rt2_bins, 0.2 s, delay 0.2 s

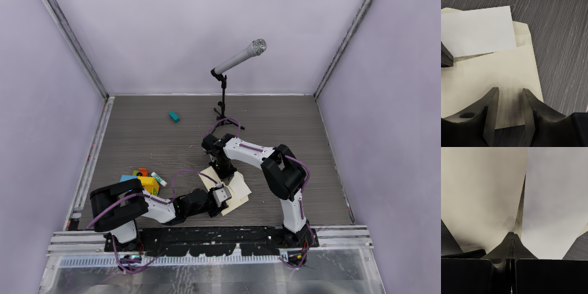R 228 -56 25, -4 2 -100, 51 -86 -4, 0. L 140 -49 25, 33 -84 -43, -93 -36 0, 30. Camera -145 -3 951, 51 -3 -86, -2 -100 2

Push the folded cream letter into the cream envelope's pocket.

0 128 128 128 128 128 128 255 128 128 128 128 128 128 172
